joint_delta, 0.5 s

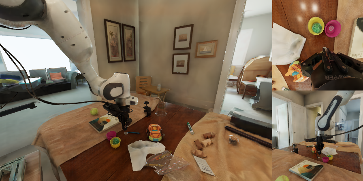R joints 0 24 3 -126 -3 151 5, 555 31 55, 0 0 -100, 0 100 0, 12. Camera 232 -455 476, 63 72 -29, 75 -66 -1

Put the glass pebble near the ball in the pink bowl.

R504538498527497510504521
